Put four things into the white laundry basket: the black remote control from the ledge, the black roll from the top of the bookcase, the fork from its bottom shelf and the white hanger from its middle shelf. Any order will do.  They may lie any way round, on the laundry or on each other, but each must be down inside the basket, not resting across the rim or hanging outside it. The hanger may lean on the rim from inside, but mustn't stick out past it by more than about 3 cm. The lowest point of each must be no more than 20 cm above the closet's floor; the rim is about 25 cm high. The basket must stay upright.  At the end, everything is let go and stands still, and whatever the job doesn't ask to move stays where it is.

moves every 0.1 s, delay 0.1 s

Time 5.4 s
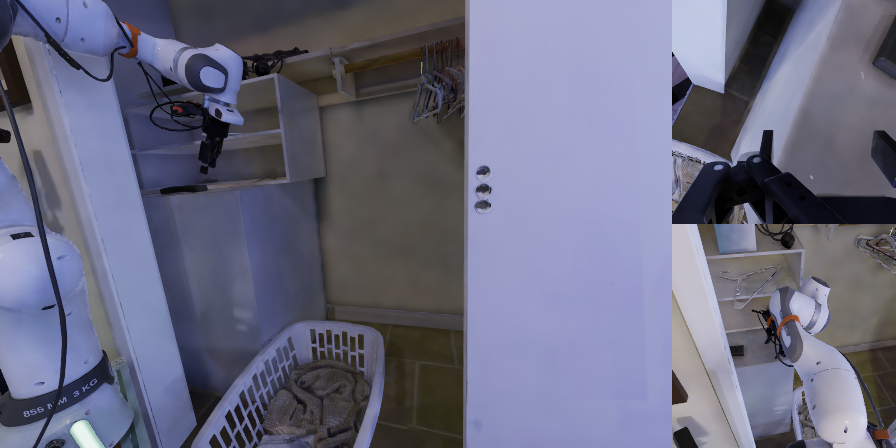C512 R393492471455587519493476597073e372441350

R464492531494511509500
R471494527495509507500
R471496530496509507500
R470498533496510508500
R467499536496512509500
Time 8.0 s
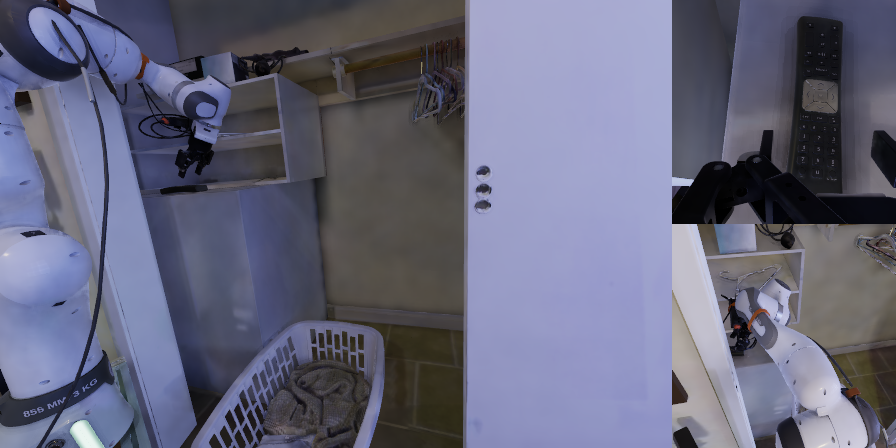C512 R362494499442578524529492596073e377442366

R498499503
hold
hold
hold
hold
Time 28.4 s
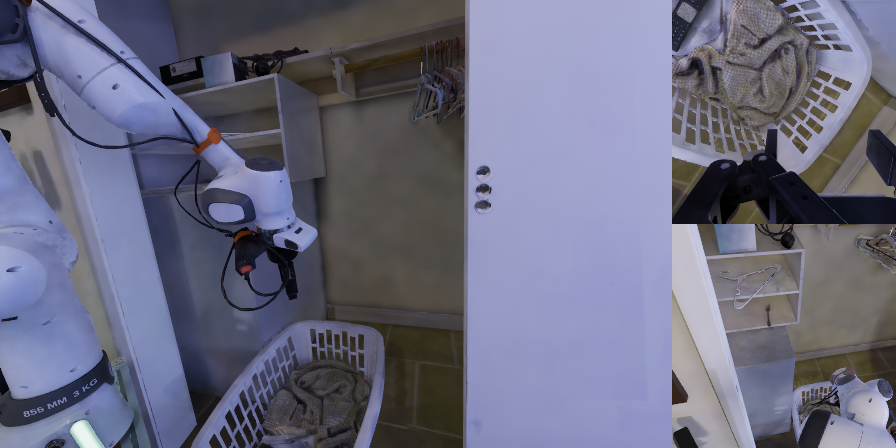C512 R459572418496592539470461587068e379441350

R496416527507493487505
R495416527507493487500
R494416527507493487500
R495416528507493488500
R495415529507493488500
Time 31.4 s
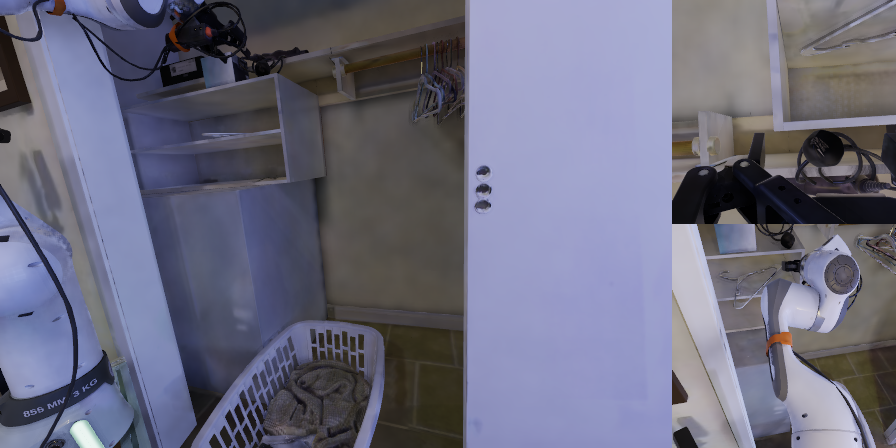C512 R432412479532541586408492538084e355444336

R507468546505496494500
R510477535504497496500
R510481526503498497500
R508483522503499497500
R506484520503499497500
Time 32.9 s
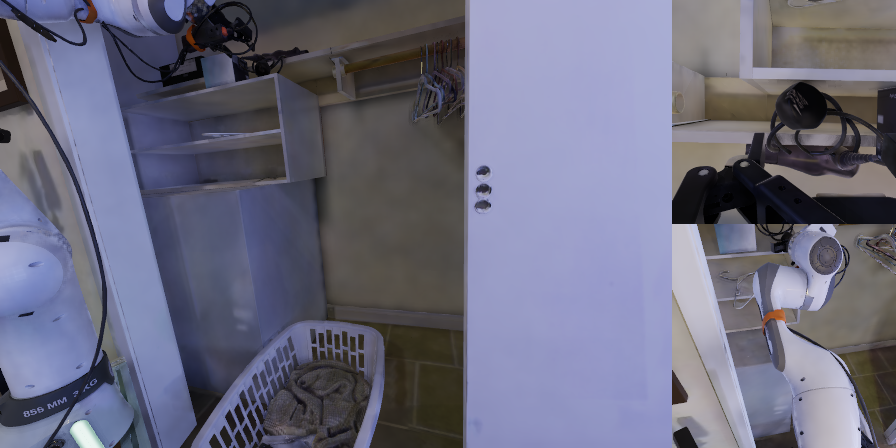C512 R431400498530531590405500532084e366441349

R503497504
hold
R499499498
R499500497
R499501497
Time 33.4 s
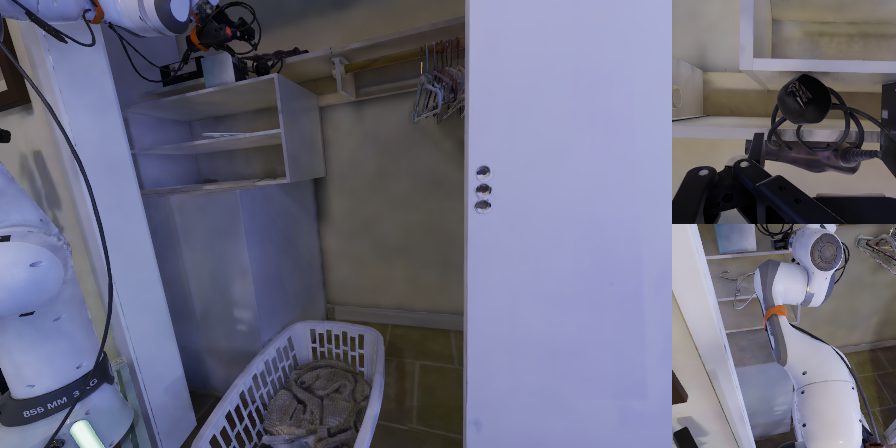C512 R433399500530530590405500531084e368441351

R500502497
R500502497
R500502497
R499502497
R499502497
R499502497
R499503498
R500503498
R500503499
R500502499
hold
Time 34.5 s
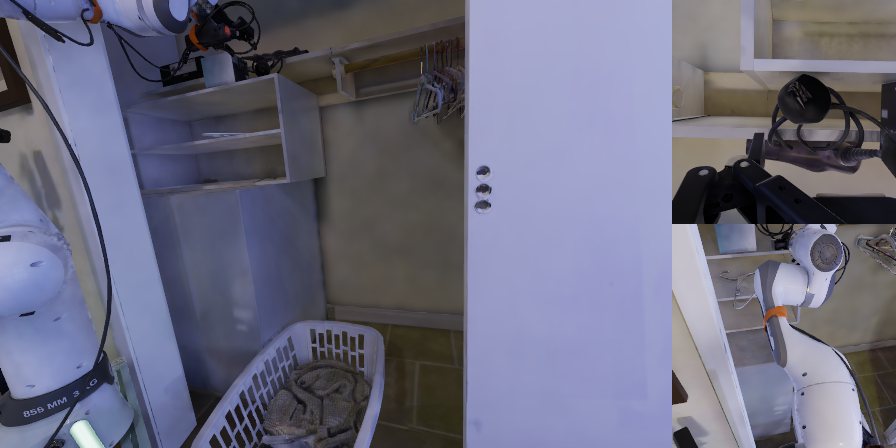C512 R432399499530530590405500532084e368441351

hold
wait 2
R505506513
R510511526
R510510526
R513511535
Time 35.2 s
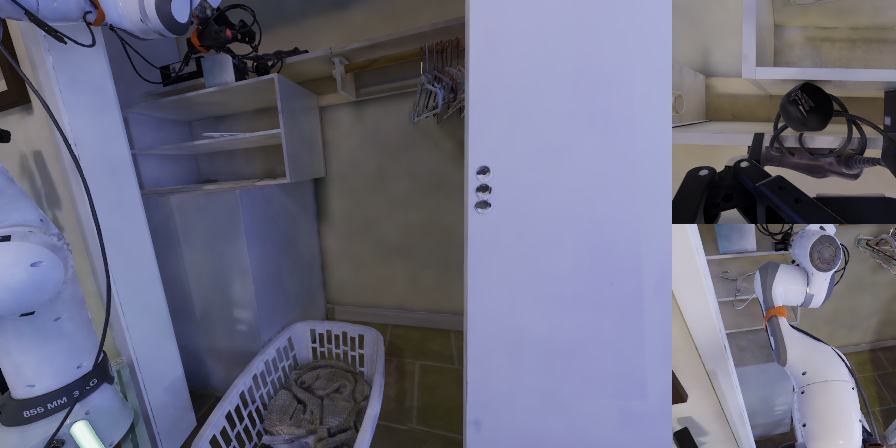C512 R434402500531532590405501532084e368441352

R515508541
R514504542
R513501541
R512497534
R510494527503499500500
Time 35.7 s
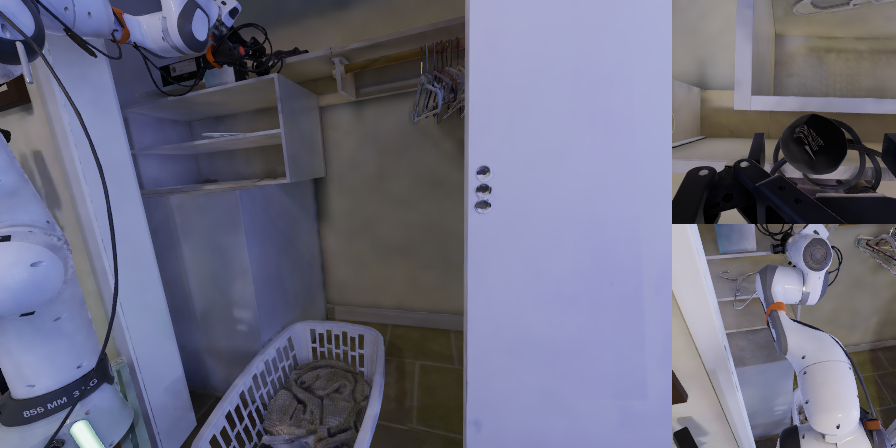C512 R437408510531533589405501532084e374441358

R508491520503500500500
R505490515503500500500
R504490512503499500460
R503491509503499500460
R503492508503499500460
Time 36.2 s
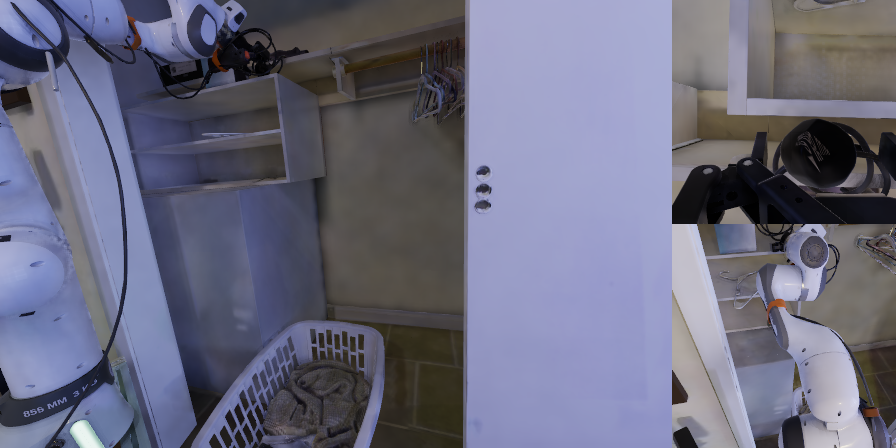C512 R439409515531533589405501533081e377442362

R503492508503499500460
R503492508503499500460
R503494507502499500460
R503495505502500500460
R503497502501500500460
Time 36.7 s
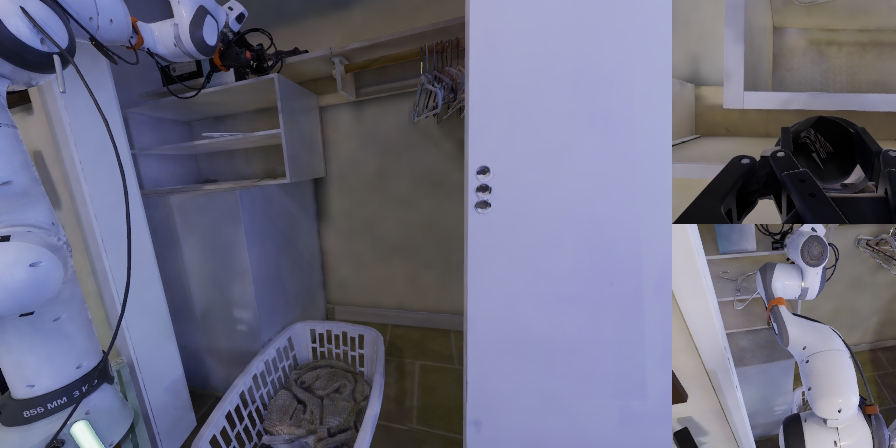C512 R439408517530532590405500532048e379442364

R501498500500500500460
hold
hold
R499501499
R499502499
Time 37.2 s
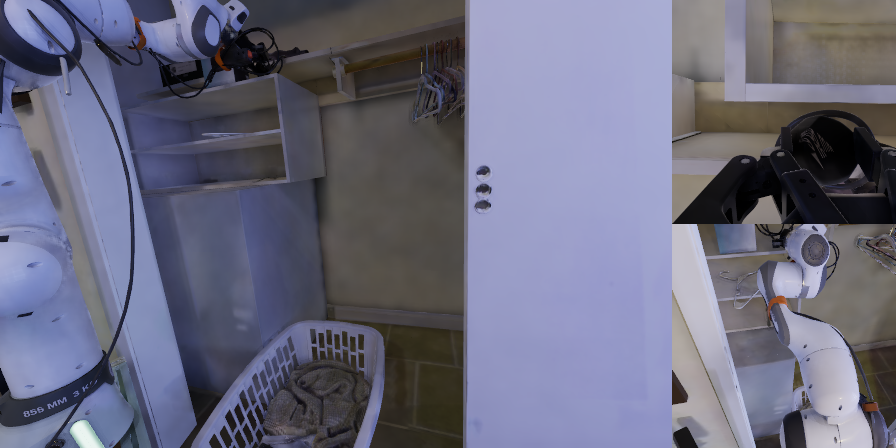C512 R440407518530530590405500532048e379442365

R499499498
R499496497
R498490492
R496486487
R496482478
R496480470
R497486474
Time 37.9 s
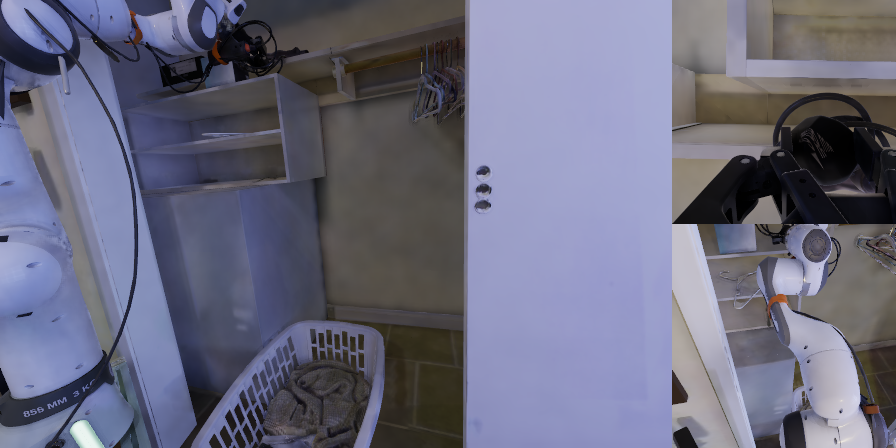C512 R439402515531530590405500532048e379442364

R498493480
R499500488
R500505493
R501506495
R501506495
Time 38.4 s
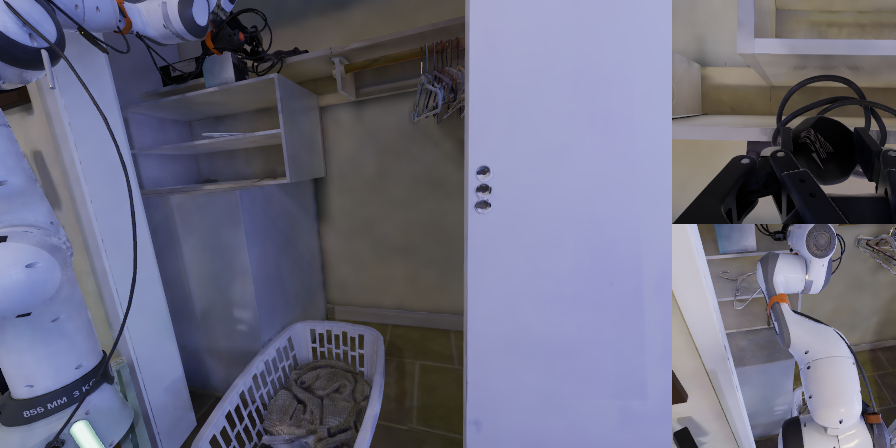C512 R438398511531530590405500532048e377442362

R501505495
R499504496
R497502497
R496501498
R497501499
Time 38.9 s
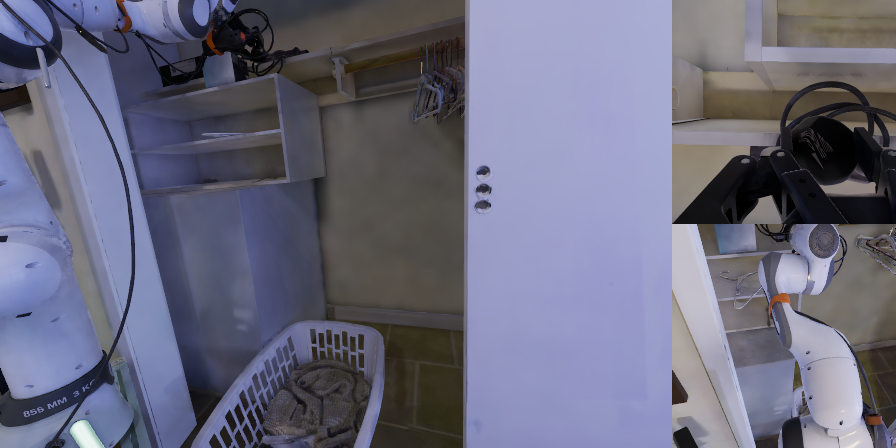C512 R439399510531531590405500532048e377441361

hold
hold
hold
hold
hold
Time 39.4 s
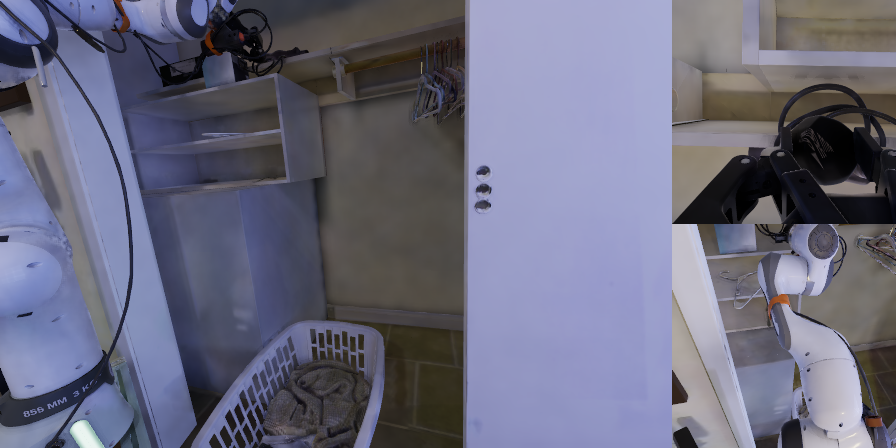C512 R438399509530532590405500532048e376441360

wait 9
R502499486499500501490
R503500471496500501490
R504501465495500501490
R502508456493500501490
R501516453492500502490
R501523450491500502490
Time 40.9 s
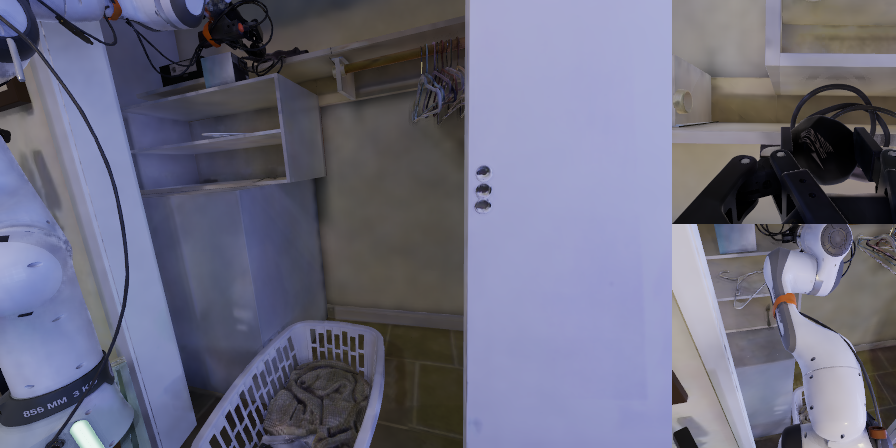C512 R441398502530534589405499532048e374441357

R500521460492501502490
R500527462492501502490
R500534464491500502490
R502540463491500502490
R501533469493500502490
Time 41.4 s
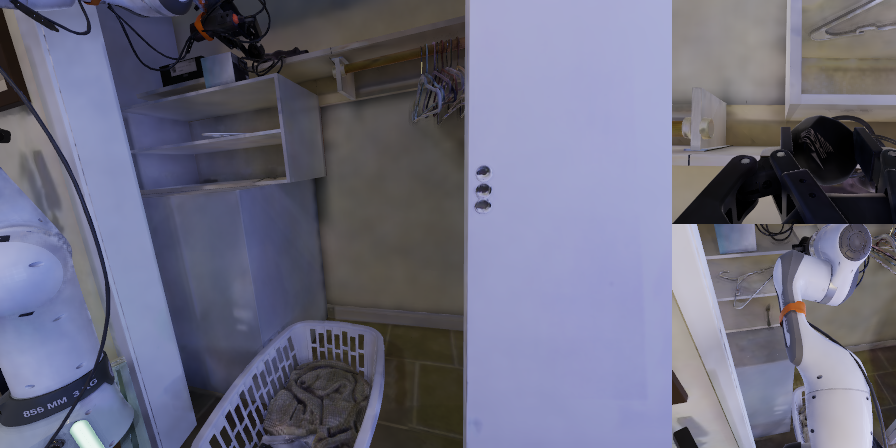C512 R442406487529544585405500532048e368441348

R501536472493500502490
R500540473492500502490
R501546472491500502490
R500537477493500501490
R499538479494500501490
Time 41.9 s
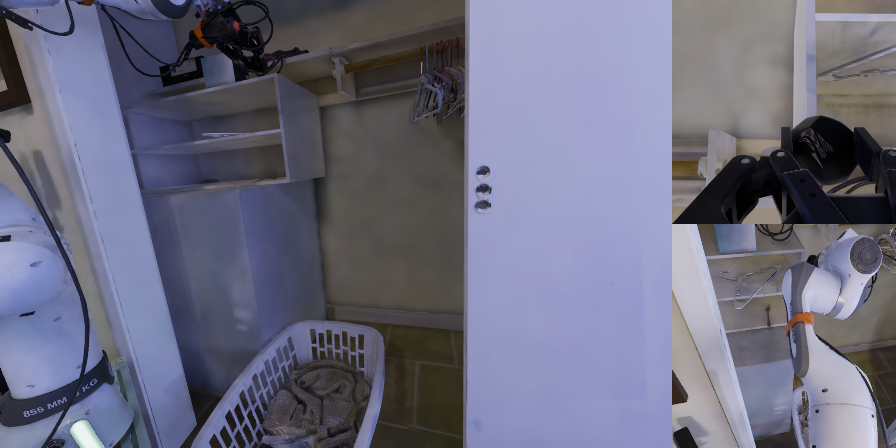C512 R445418478528552581405500532048e363442342

R499541480494499502490
R500547479493499502490
R500538482494500502490
R500539481494500501490
R499540481494500501490
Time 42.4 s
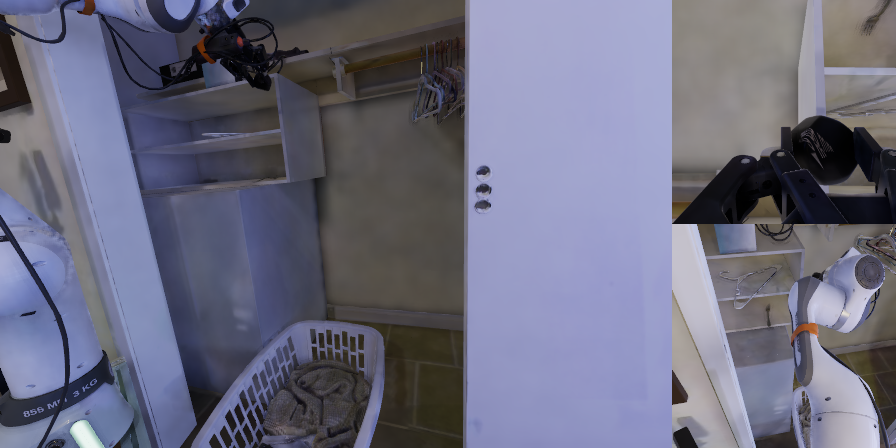C512 R447431473526558577405499532048e361442338

R500545480493499501490
R500537483495500501490
R500537483495500501490
R500539482494500501490
R501543481494500501490
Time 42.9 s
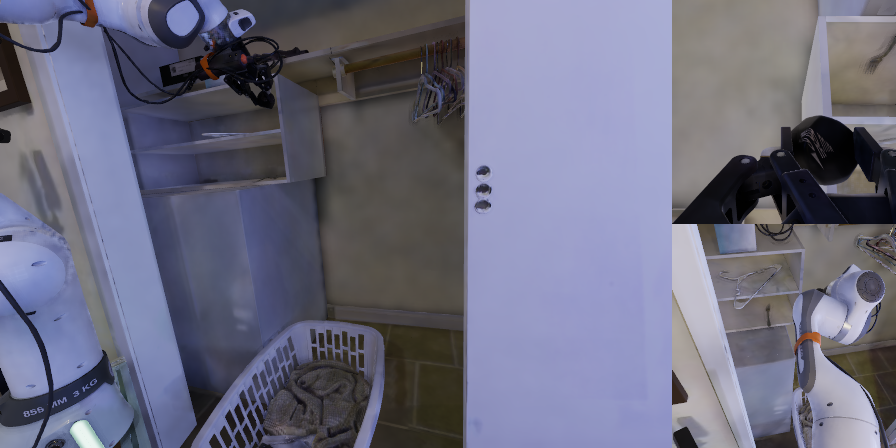C512 R449447468524564573405499532048e359443335

R501535484495500501490
R502535483495500501490
R502537482495500500490
R503542481494500500490
R502533484495500500490
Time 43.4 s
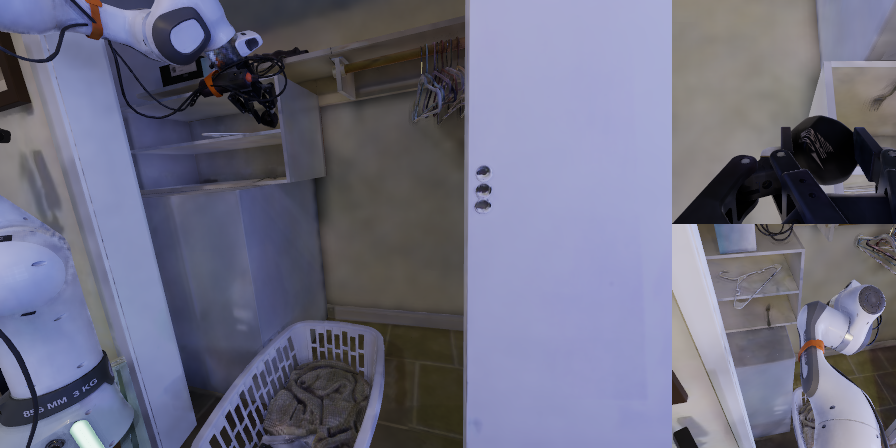C512 R450460463522570568405499532048e358444333

R503534484495500500490
R504536483495500499490
R505541481494500499490
R504532484495501499490
R505533484495501499490
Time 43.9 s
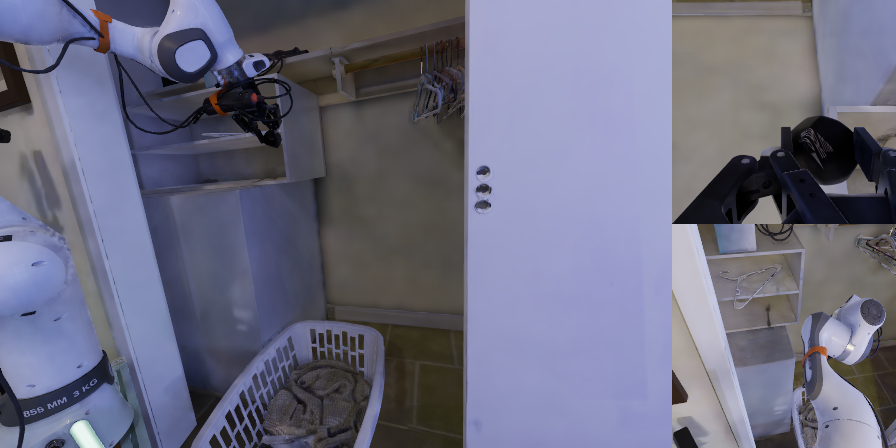C512 R451477458519576563405498531048e357444331

R506535483495501498490
R508540481494501498490
R507532483495501498490
R507533482494501498490
R508535482494501498490
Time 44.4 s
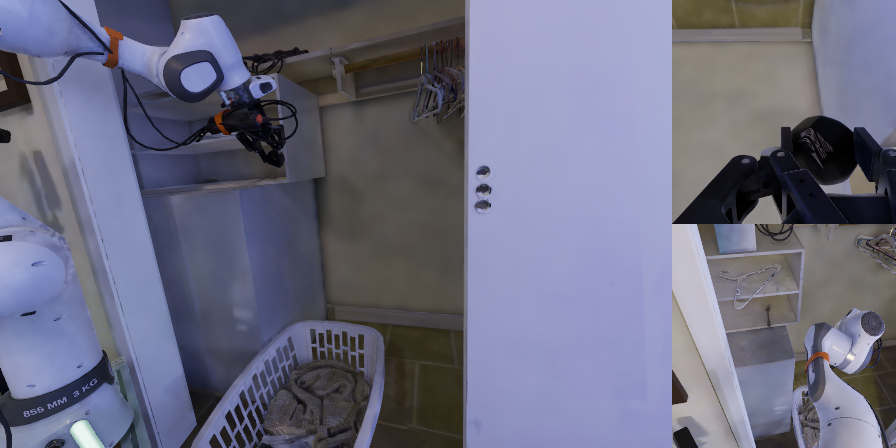C512 R452491454516580558405496531048e357444331

R510540481493501498490
R509533484494501497490
R510534484494501497490
R510537484493501498490
R511542482492501498490
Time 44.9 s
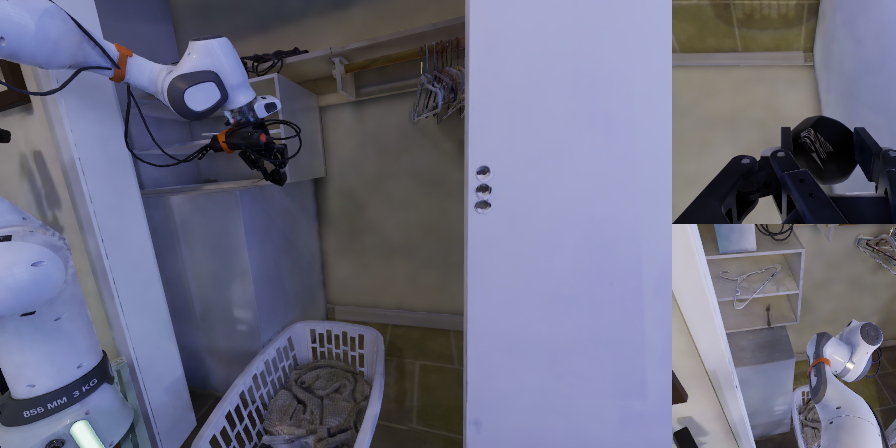C512 R453504449514583553405497531048e358444331

R511533485493501498490
R512534485494501498490
R511536485493501498490
R512542483492501498490
R511534485494501498490
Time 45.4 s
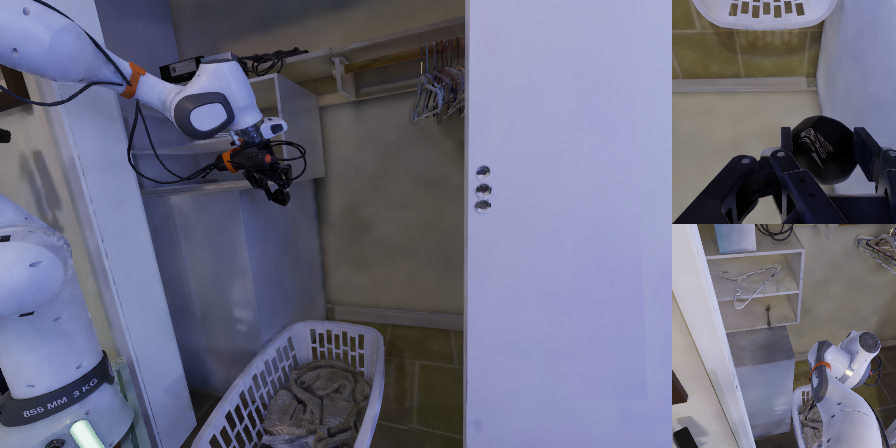C512 R455519444512587547405497531048e360443333

R510535485494500498490
R510536485493500498490
R510541483492500498490
R510533486493500498490
R510535486493500498490
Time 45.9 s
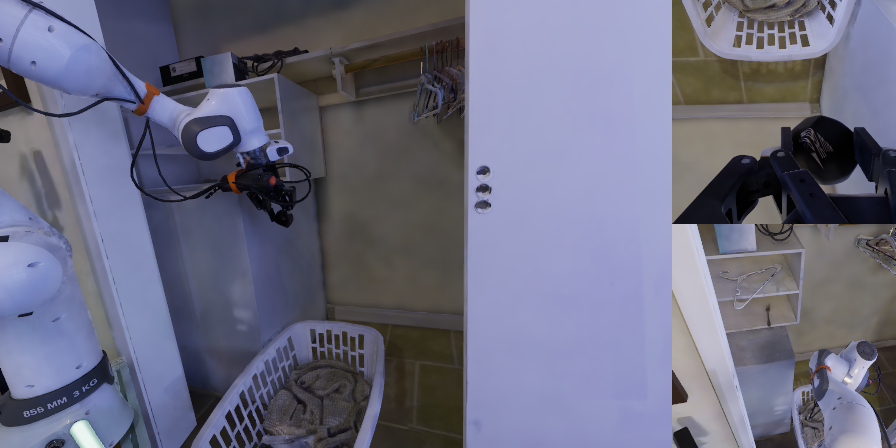C512 R455533439510591540405497532048e363442337

R510536486493500498490
R510541484493500499490
R509533486494500498490
R509535486493500498490
R509537486493500498490
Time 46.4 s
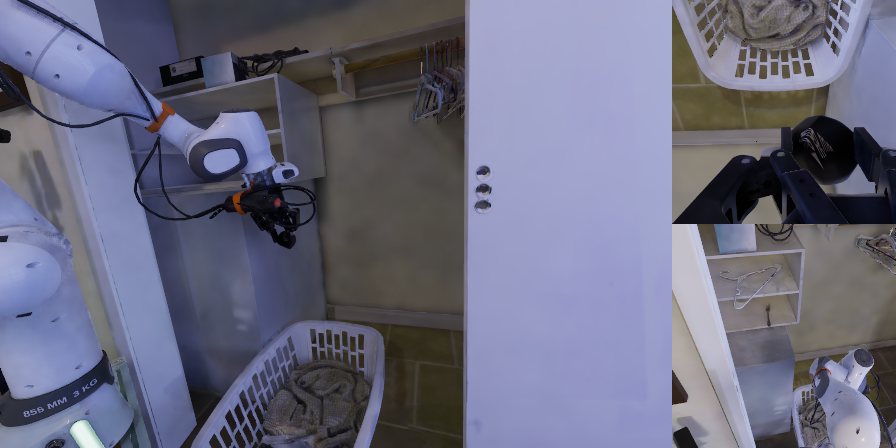C512 R456546435509594534405497532048e368441341

R509541485492500499490
R508533487494500499490
R508535487494499499490
R508537487493499499490
R508542486492499499490
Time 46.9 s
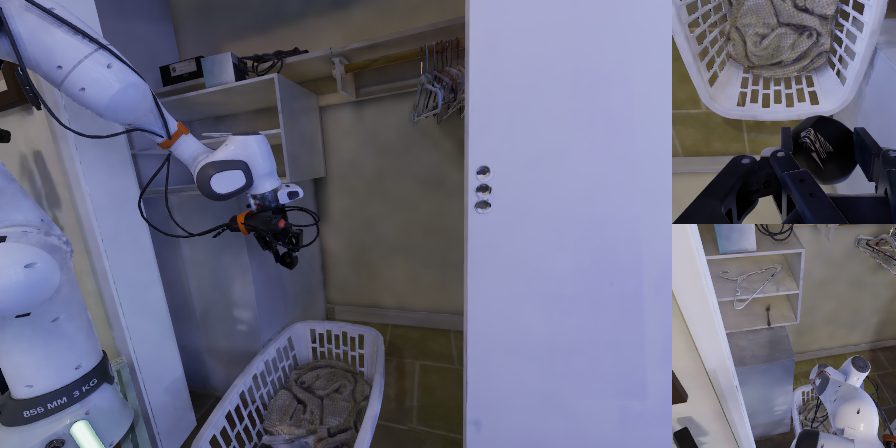C512 R456560431506596527405497532048e374441347

R508534488494499499490
R508536489494500499490
R507538488493500499490
R506542486492499499490
R506534489494500499490
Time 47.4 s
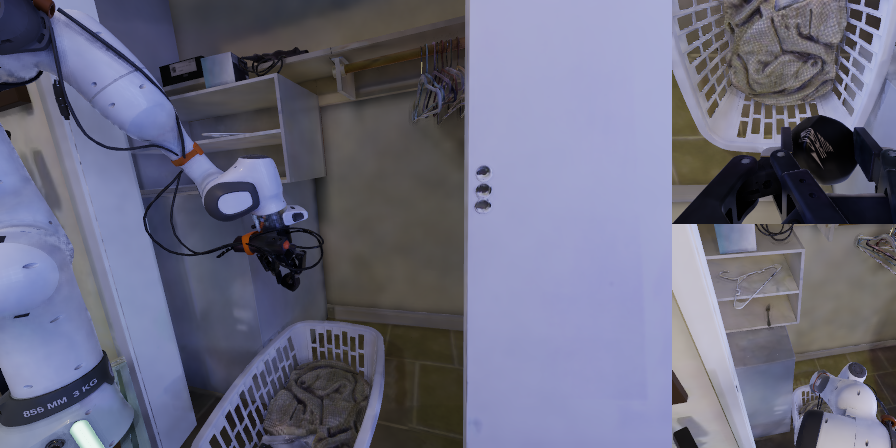C512 R457575426504598520405498532048e382441355

R505536490494501499490
R505538491494501500490
R504542490493501500490
R505534492494501500490
R505536493494501500490
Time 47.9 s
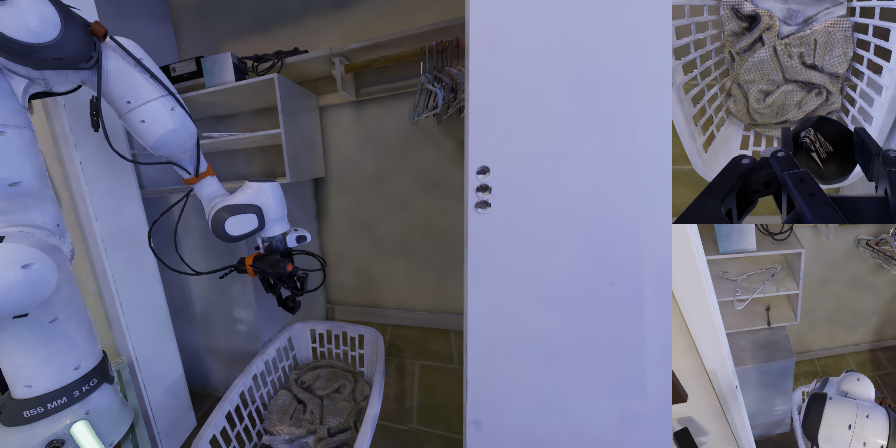C512 R456591421502599511405498531048e392444364

R506538493494501500490
R506542493493501500490
R506535496495501500490
R505537497495501500490
R504539498494500500490
